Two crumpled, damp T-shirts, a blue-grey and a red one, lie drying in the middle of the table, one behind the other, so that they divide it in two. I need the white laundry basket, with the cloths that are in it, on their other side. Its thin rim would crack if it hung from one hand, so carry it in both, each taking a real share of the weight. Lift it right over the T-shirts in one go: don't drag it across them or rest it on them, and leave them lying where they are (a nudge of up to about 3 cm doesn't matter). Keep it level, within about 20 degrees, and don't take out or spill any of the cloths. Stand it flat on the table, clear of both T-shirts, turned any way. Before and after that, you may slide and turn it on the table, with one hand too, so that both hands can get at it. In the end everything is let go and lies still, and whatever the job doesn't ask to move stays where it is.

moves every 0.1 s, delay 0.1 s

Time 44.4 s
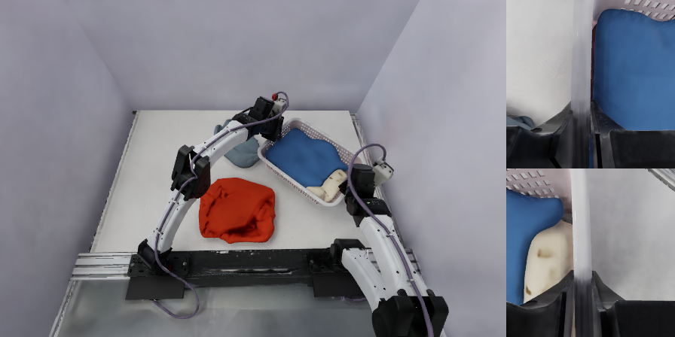C558 R592678350542559569573524436014 L530680407563562547574472438013

R498501501 L503498499
R497502501 L502499498
R497503500 L502501498
R497504499 L501503497
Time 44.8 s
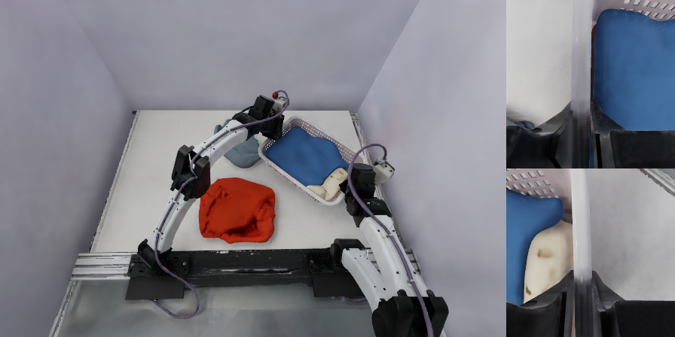C558 R593676351542557570573524436014 L531679408564561548573473437013

R497505498 L501504496
R497505498 L501505496
R497505498 L501505497
R497505498 L501505497
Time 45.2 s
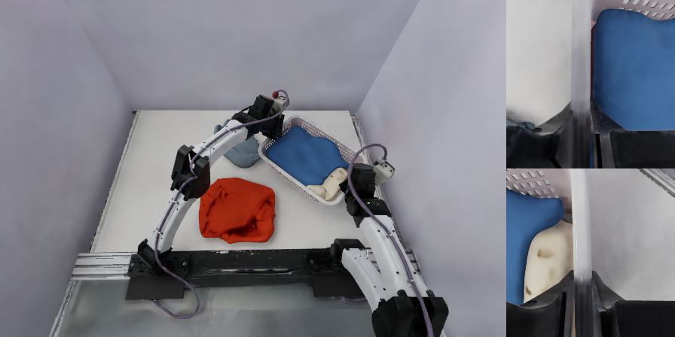C558 R593676351542557570573525436014 L531678408564560548572473436013

R497505498 L501505497
R497505498 L501505497
R497504499 L500505497
R497504499 L500504497
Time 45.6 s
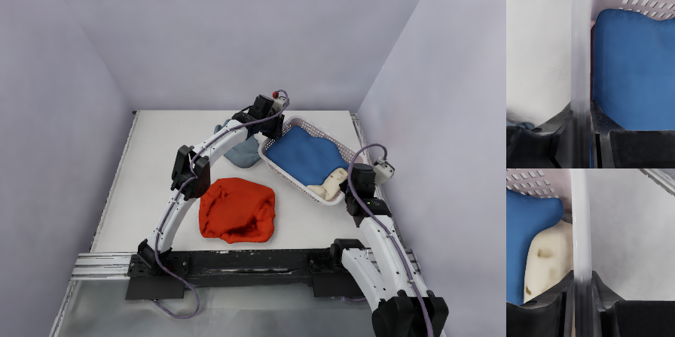C558 R593677351542558570573525436014 L531679408565560547572473436013

R498503500 L500503498
R498503500 L500502498
R498503500 L500502498
R498502500 L500502498
R498501500
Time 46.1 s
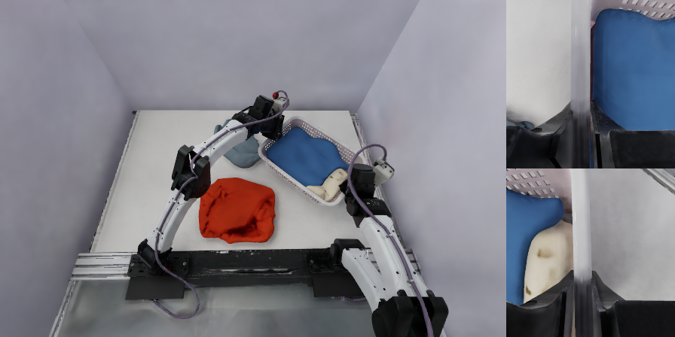C558 R592677350542558570573524436014 L531679408564561546572473436013

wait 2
R496494503 L496494500500499499490
R493487505500498501490 L491487501500498499490
R485473512500496501490 L478473503500495499490
R478457519501494500490 L465459505500493499490
R466449531503491501490 L446448508502489499490
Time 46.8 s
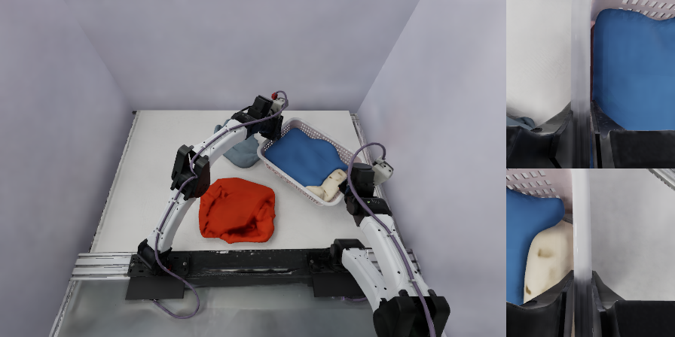C558 R591676350541560569574522436014 L529680408564563544572470438013

R458448539505489502490 L432440510505487500490
R447459544505486502490 L417445508506484500490
R440467547505485502490 L408454506506482500490
R432478549504483501490 L401469503505480500490
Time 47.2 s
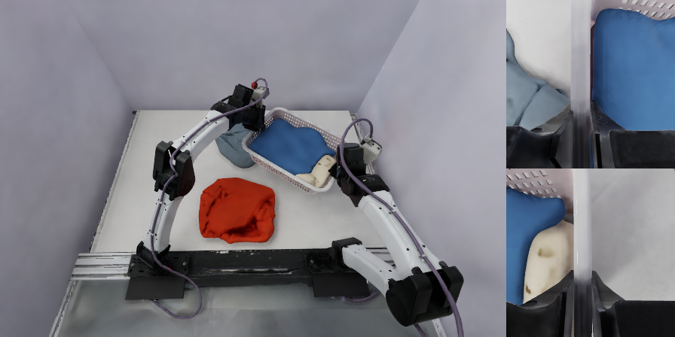C558 R577665361531561573582523447014 L508670410558564551580470448013

R429484551504483501490 L399475504506479500490
R428486551504483500490 L400478502507479499490
R428486551505483500490 L402477500508479499490
R426485549505482500490 L403476496509479500490
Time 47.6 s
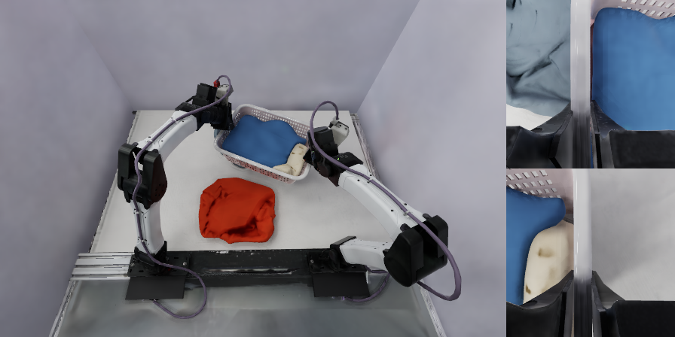C558 R553665375514563577590523464014 L476668408546566559589470465013

R425484548506482500490 L404475494509479500490
R423484545505482500490 L406476490509479500490
R422485543505482500490 L407477487509479500490
R420486540504482500490 L409480483508479501490
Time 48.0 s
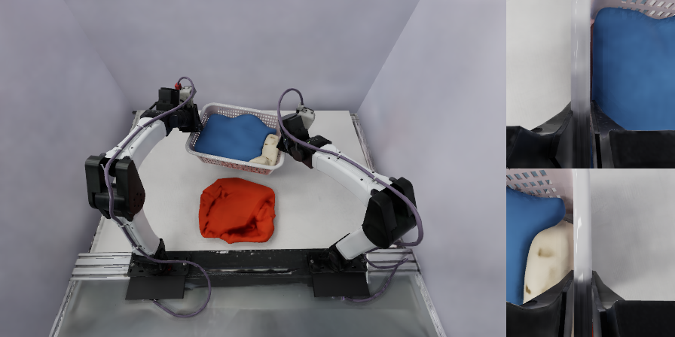C558 R528664387497562578596525484014 L446666404531566568594471485013

R420488537504482500490 L411481481508479501490
R419489534504482500490 L413483478508479501490
R418490530503481500490 L415485474507480501490
R419493526502482499490 L419489471506480501490
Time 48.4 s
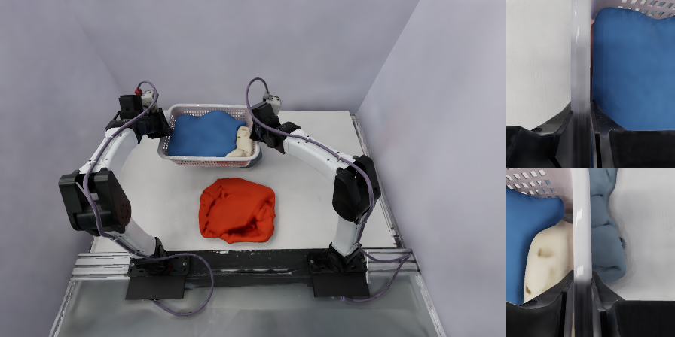C558 R501664397480561577596526504014 L417665396515565575596472505013

R421495522502482499490 L422491470506481501490
R428504517501484499490 L432500470505483501490
R435511513501486499490 L439508471505485501490
R447523510501488498490 L450520475505487501490
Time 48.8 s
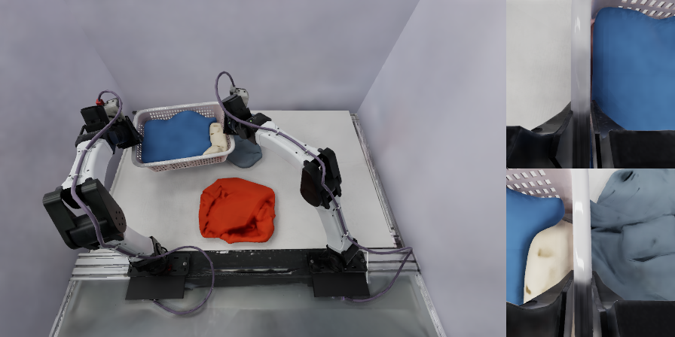C558 R473665403465559572593527523014 L392665385499564577593473524013

R454531509501490498490 L458528479505489501490
R466536507501492498490 L467533485505491501490
R472537508502494499490 L473534490506493502490
R484534508503497499490 L482530498507496502490
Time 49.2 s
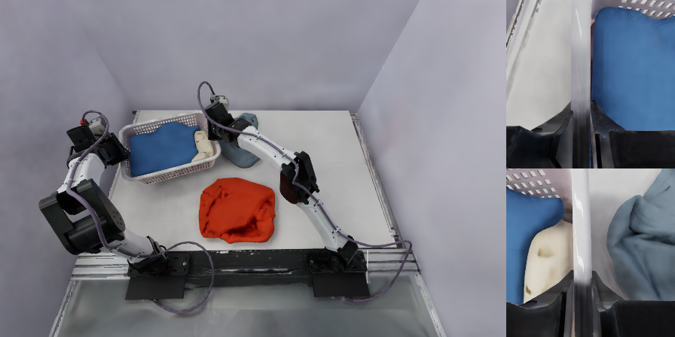C558 R458678403457562566590527534014 L379677375490566575589473536013

R490531510504498499490 L487529505508498502490
R497525510505500500490 L491522510508499502490
R500521510505501500490 L494517511508500503490
R501514509504501500490 L494509511508500503490
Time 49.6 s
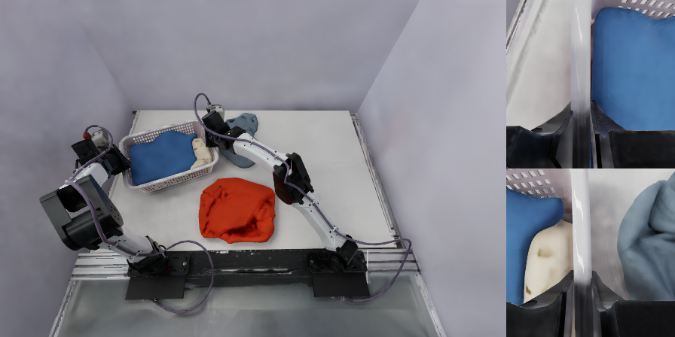C558 R454688403455562564589527537014 L376688372488566574588472539013

R502509507503501499490 L496505509507500502490
R504509505 L498505506505500501490
R504509505 L498505505504500501490
R504509504 L498505504503500501490
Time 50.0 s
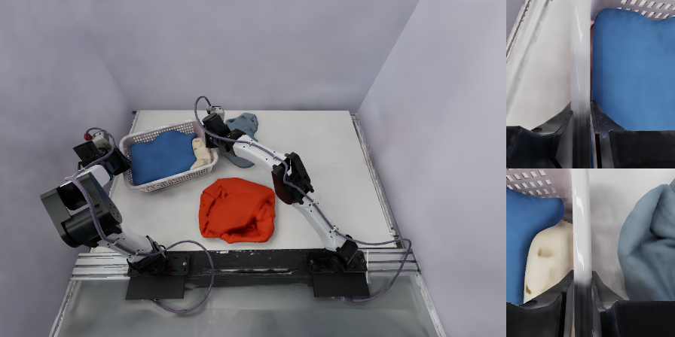C558 R453689404454560566589527537014 L375689374487563577589473537013

R504509504 L499505503
R504509503 L499505503
R504509503 L499505502
R504509503 L499504502
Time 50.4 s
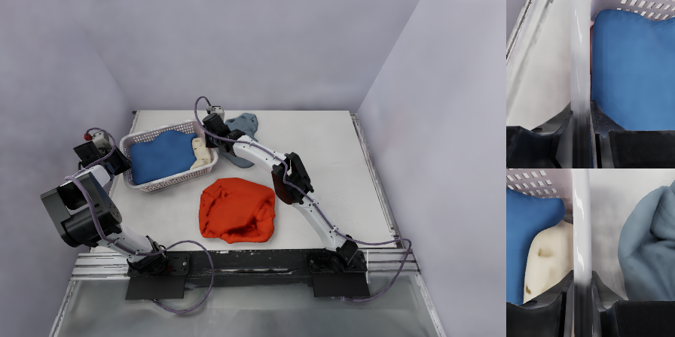C558 R453689405454559566589527538014 L375689374487562578589472537013

R504508502 L499504501
R504508502 L500503500
R504508501 L500502499
R504508501 L500502499
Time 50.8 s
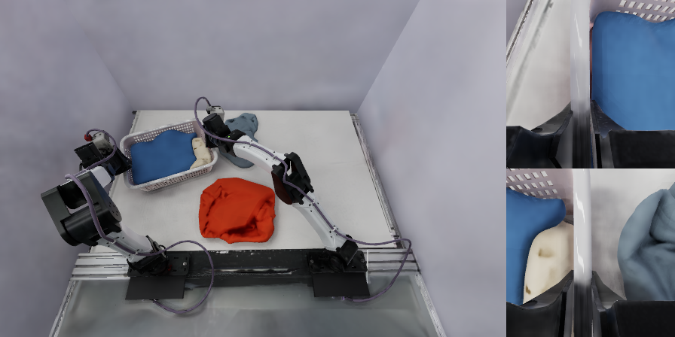C558 R453689405454558567589526538014 L375690375487560579589472536013

R504508501 L500502498
R504508501 L500502498
R504508500 L500502498
R504507501 L500502498
R504508500 L500502498
R503507500 L500502498
R503507500 L500502499
R503507500 L500502499
R503507500 L500502499
R503507500
R503506500 L501502499
R503507500
R503506500
R503506500499501499517 L501501499499499499518
R503506500499501499517 L501501499499499499518
R503506500499501499516 L501501499499500499517
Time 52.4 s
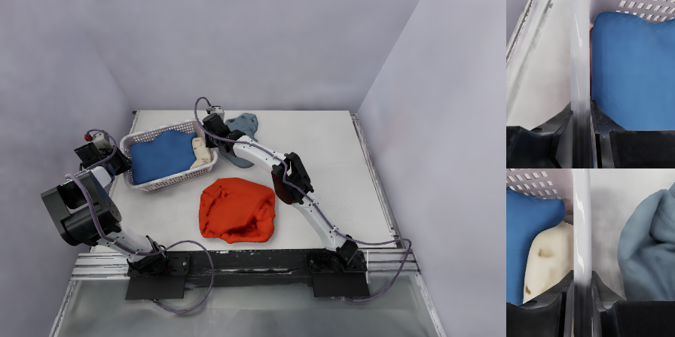C558 R454691405455559567589525537021 L375690375486560579589473536021

R498496499 L503502499
R498495499 L504502498
R498495498 L504502498
R498495498 L504502498
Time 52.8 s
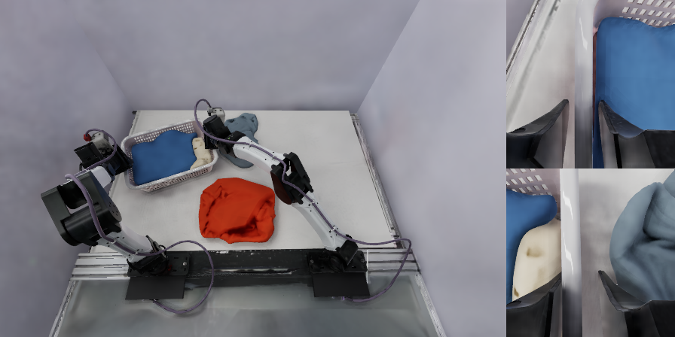C558 R454692405457559568590524536029 L374689375485560579589473537030

R500491496 L504498496
R502486494 L504493493
R507473487 L504480485
R512461480 L504465479
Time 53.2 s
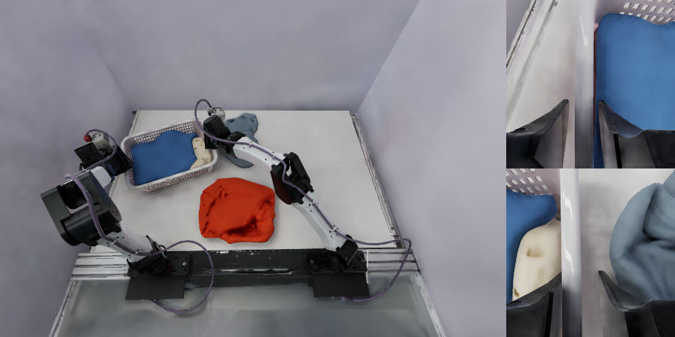C558 R455692405456559568590524536030 L375690374486561578589473538030

R514449475 L504453477
R511438473499498503500 L505449478503501502500
R505433477501497505500 L502461483
R498430482503497507500 L502474485
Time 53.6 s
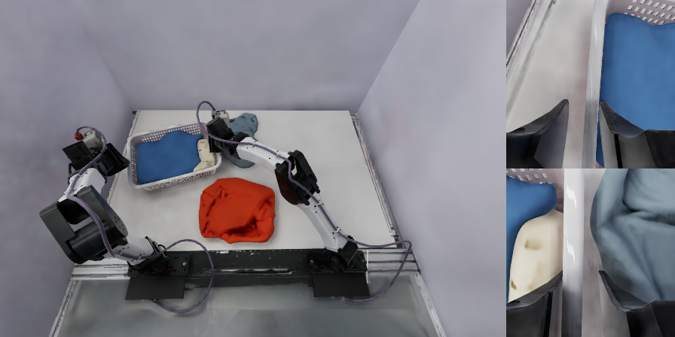C558 R462693400462565566592520534031 L376679368486560579588471537030

R490429488505497510500 L503489491
R485429492507496512500 L504496494498502500500
R482429494508496513500 L502495496
R481430495508496514500 L500493498
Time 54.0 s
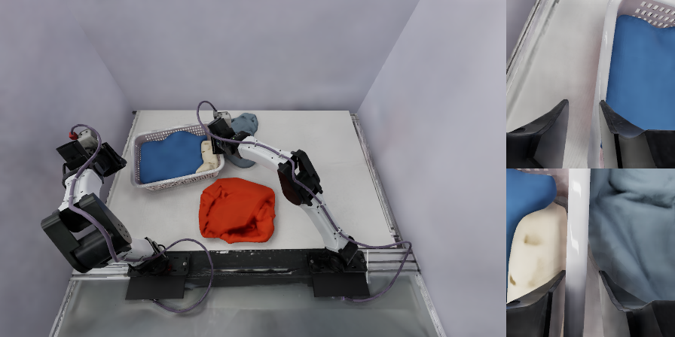C558 R465693398465569564593516533031 L376676366486561578588471538030

R481430495508496514500 L500492499
R481430495508496514500 L499491500501502502500
R481431495508496514500 L499491501502502502500
R482435497508496514500 L499493501
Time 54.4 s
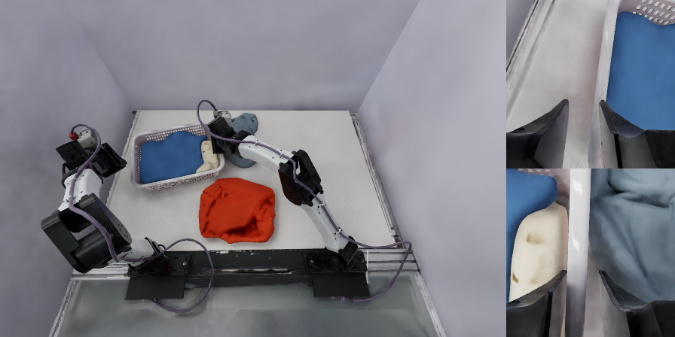C558 R465690398465568564593517533031 L376675365486561578588471538030

R483448498506497512500 L500496500
R484465498504497509500
R486483498502497507500
R490496499501498504500
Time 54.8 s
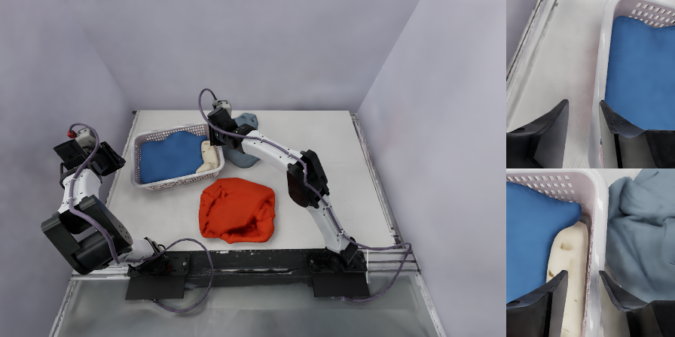C558 R463676398459561567591522536031 L376673365487560579589472536030

R495501500
R499503501
R501504501
R501505501
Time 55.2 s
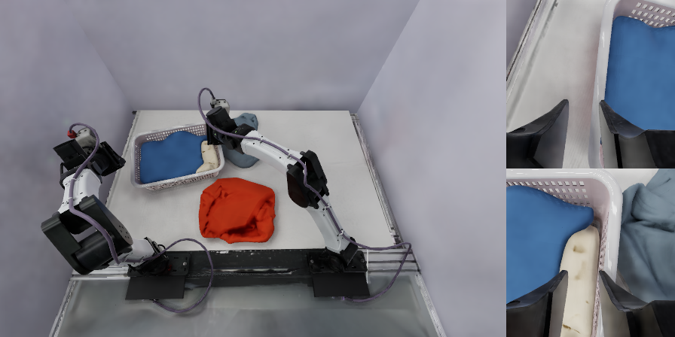C558 R460674397455559567589525537031 L376673365487560579589472536030

R502505500
R502505500
R502505500
R502506500
R502506500
R502505500
R502505500
R502504500
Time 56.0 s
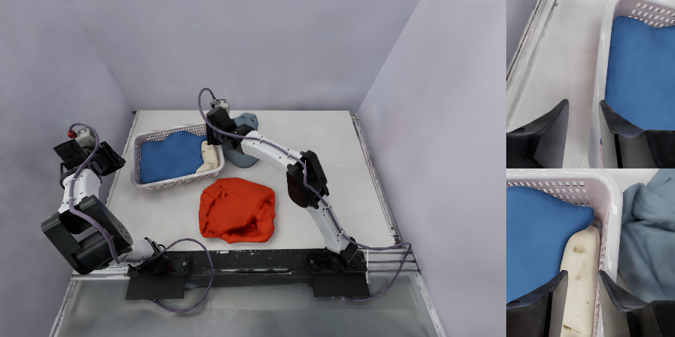C558 R460674397455559567589525537031 L376673365487560579589472536030

R502503501
R501502501
hold
hold
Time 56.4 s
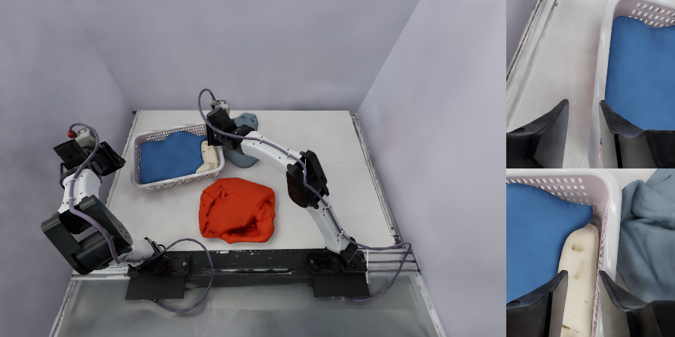C558 R461675397456560567589525537031 L376673365487560579589472536030

L503503507499501502508
L505504514498502504508
L509507530496504510506
L511510545494506516500
L505512555494507520500
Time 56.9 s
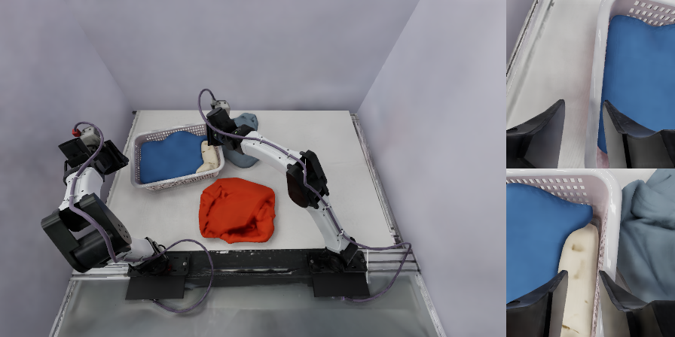C558 R461675397456560567589525537031 L379675369487562578590475534038

L496511558495507523500
L486517548498503519500
L483524539499501515500
L486522526501500510500
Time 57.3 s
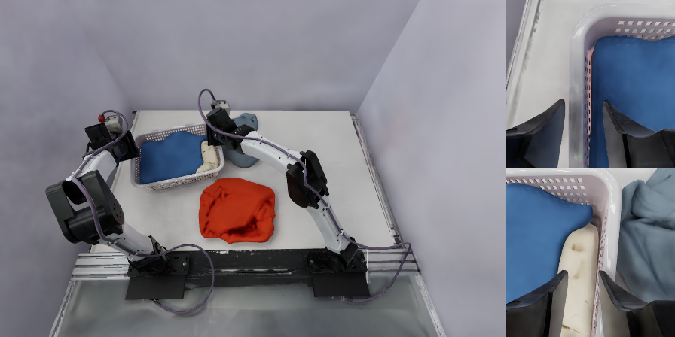C558 R461675397456560567589525537031 L381682384485565575596490527038

L489516520502500508500
L490503516503500506500
L490497512503500506500
L483497508502500504500
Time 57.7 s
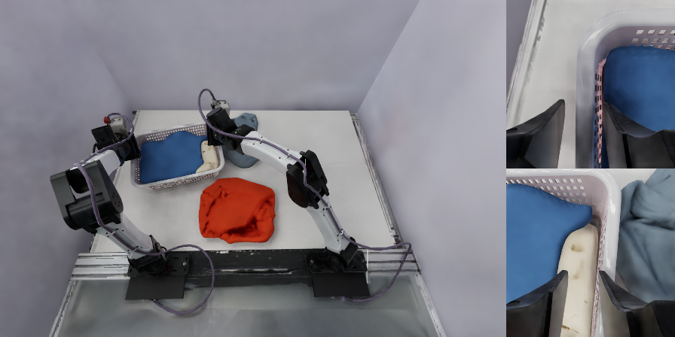C558 R461675397456560567590525537031 L378688388482564574596495528038

L475498506501500504500
L468498506501500503500
L463497504501500503500
L461498502500500504500
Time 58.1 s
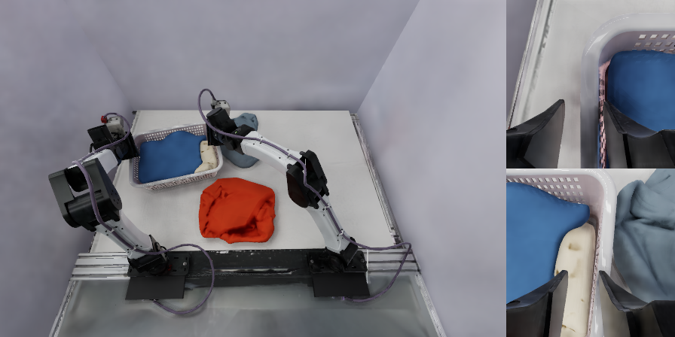C558 R461675397456560567590525537031 L374688389484563576596494526038

L464498501499500504500
L473499501499500504500
L480500501499500504500
L489498501499500503500
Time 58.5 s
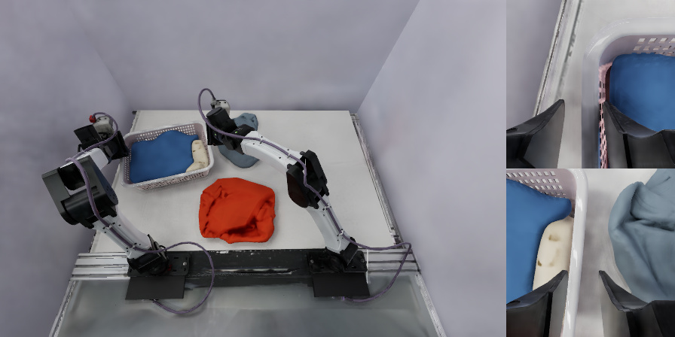C558 R461675397456559567589525537031 L366687389482562576596494527038

L494496502498500503500
L496485501498499503500
L499475499498499503500
L502466494499499503500
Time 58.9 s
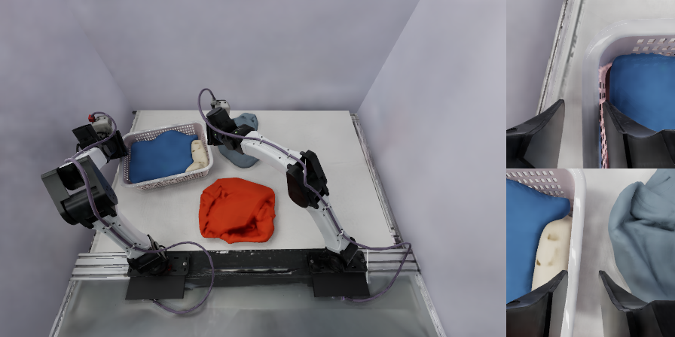C558 R461675397456559567590525537031 L365686389483563576596495526038

L505458489499499503500
L505460488500500503500
L504466490
L502480493
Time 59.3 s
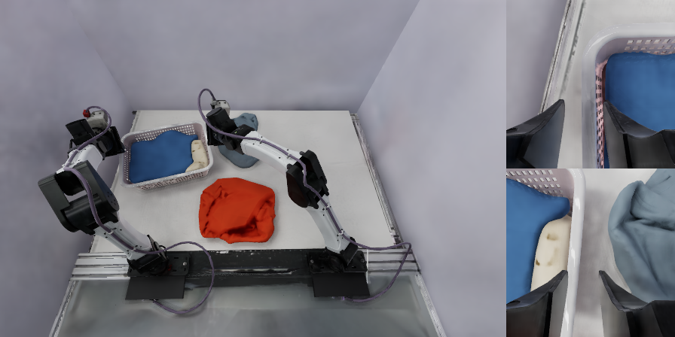C558 R461675397456559567590525537031 L366677387482562576596496527038

L502492495
L500494497
L499493498
L499492499
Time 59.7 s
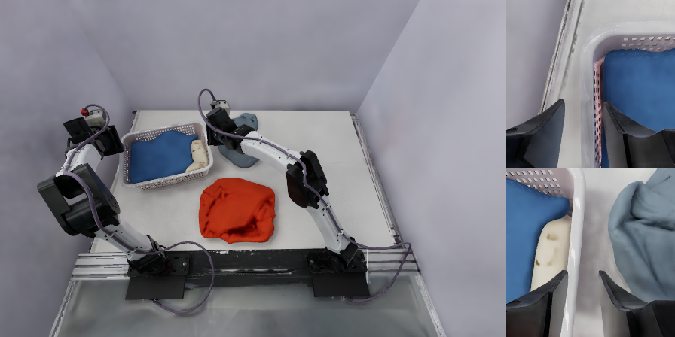C558 R461675397456559567590525537031 L367676385482563576596495527038

L499491500
L498491500
L498491501
L499493500
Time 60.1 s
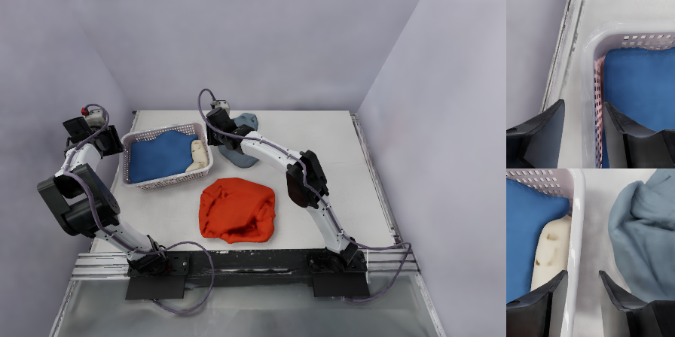C558 R461675397456559567590525537031 L367675385482563575596496526038

L500497500
hold
L501502500
L501502501
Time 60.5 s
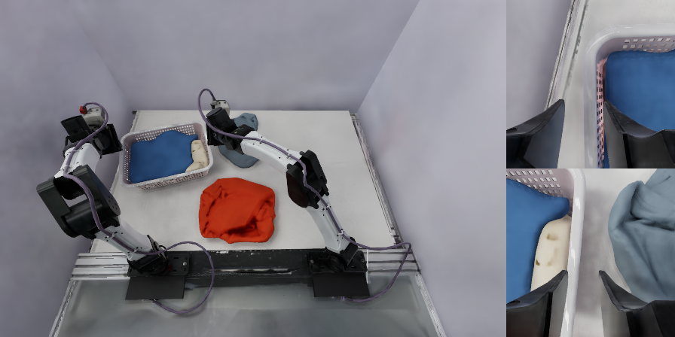C558 R461675397456559567590525537031 L366673385481563575596498527038

hold
hold
hold
hold
